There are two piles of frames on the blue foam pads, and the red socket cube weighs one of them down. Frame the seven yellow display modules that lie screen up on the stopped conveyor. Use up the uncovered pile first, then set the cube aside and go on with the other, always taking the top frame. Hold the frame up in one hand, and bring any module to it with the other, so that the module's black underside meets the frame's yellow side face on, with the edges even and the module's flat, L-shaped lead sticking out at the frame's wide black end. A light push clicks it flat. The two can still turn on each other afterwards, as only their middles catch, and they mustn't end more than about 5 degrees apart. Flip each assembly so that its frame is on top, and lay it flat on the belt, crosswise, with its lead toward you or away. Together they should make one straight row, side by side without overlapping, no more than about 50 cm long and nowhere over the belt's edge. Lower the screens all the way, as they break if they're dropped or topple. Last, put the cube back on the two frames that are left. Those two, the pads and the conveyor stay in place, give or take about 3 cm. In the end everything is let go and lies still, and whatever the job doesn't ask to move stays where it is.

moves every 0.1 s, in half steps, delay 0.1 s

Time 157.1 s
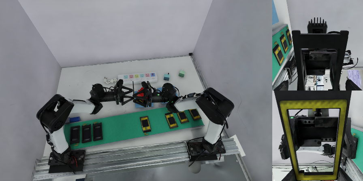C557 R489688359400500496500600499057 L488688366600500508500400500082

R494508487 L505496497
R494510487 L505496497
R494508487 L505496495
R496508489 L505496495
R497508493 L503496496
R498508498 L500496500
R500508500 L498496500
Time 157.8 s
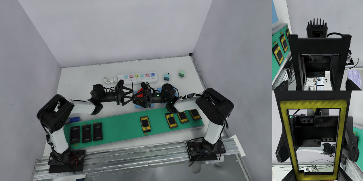C557 R488688358400500495500600498057 L489688365600500508500400500082

R500506500 L498496500
R500506500 L498496500
R500506500 L498496500
R500506500
R500506500
R500504500
R500504500
R500504500
R500504500
R500504500
R498504498 L500498500
R499504496 L500496500
R499504496
R498504498
R498504498
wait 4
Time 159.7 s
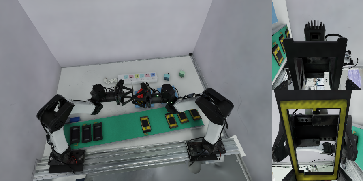C557 R488689357400500494500600498057 L489688365600500508500400499082

hold
hold
hold
L500502502500502500460
L500502502500502500460
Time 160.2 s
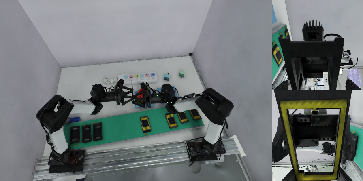C557 R488689357400500494500600498057 L489687365600499508500400499076

L500500500500502500472
R502504500 L502498498500502498486
R502504500 L502498498500502498486
R502504500 L502498500500502498486
R502504500
R502504500
R502504500
R500504500
R502504500498500498516
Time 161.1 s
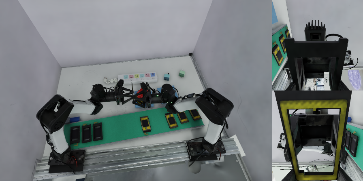C557 R488688357400500494500600499057 L489688365600500508500400499056

R500504500498500498516
R500504500498500498513
L498506500
L498506500
L498506500
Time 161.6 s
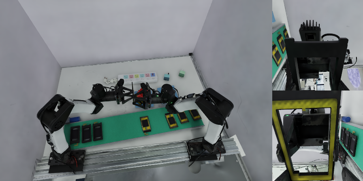C557 R488689357400501494501600498071 L489687366600498507499400498056

R505498505 L498506500
R511498508 L498506500
R532500515500498498500 L498506500
R550502518501496496500 L498506500
R576512519504496486500 L498504500
R592520518506496477500
R570506506509494481500 L498504500
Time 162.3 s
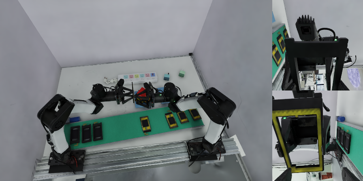C557 R495693360400506494506600496071 L489687366600498506498400498056

R568500494513490478500 L498508500
R571516488514488472500 L498508500
R566520490512488472500 L500508498
R576520495513490468500 L500508498
R578518495513488466500 L498508500
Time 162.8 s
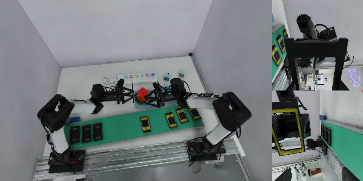C557 R509698361403525493525597499071 L489687366600498506498400498056

R565508498514488472500 L498506500
R573506497515488470500 L498504500
R578512493515486466500
R569508496515488470500
R577510499517490466500
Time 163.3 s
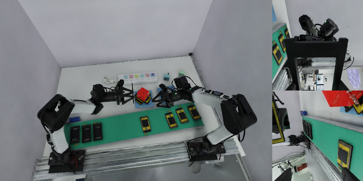C557 R523705360413547489547588504071 L489688365600499507499400500056

R581514498515490464500 L500496500
R571508500515490468500 L500496500
R576508507517490466500 L500496500
R580514506518490462500 L500496500
R572512509517492466500 L500496500
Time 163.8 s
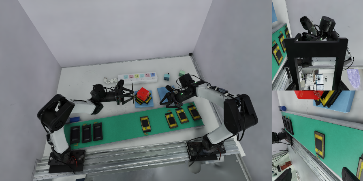C557 R535710358424564487563577509071 L489688365600499507499400500056

R579516510516492462500 L500496500
R581516510516490460500 L500496500
R573510515517492466500 L500496500
R579516516517492464500 L500496500
R584518517516492460500 L500496500
